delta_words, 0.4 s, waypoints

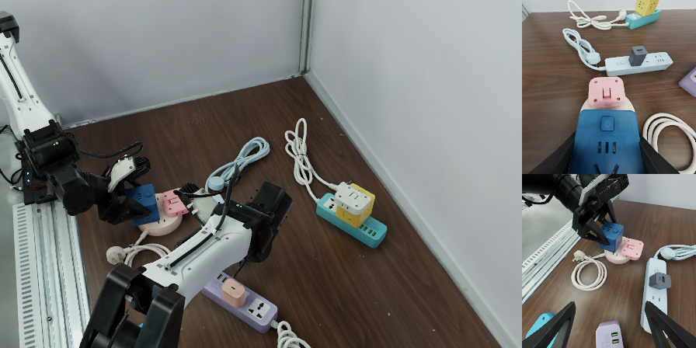R -117 773 566, -60 60 53, 69 6 72, 88. L -251 826 694, 74 63 24, 31 0 -95, 59. Camera 896, 0 73 69, 100 0 0

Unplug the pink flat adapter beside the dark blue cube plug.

R right 0 tipaway 0 open 1 L right 8 near 16 cw 19 tipright 1 close 41
